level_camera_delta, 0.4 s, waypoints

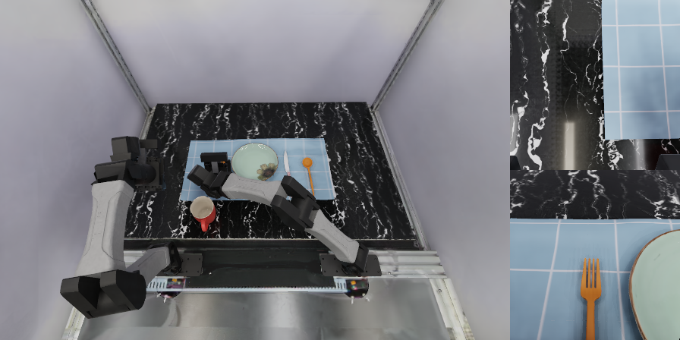R -149 826 464, -1 53 85, 100 -1 2, 46. L -329 680 336, -1 87 49, 100 1 0, 30. Camera 853, -1 86 51, 100 1 0

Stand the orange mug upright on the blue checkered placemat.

R499458500503500507497 L500500500500500500501
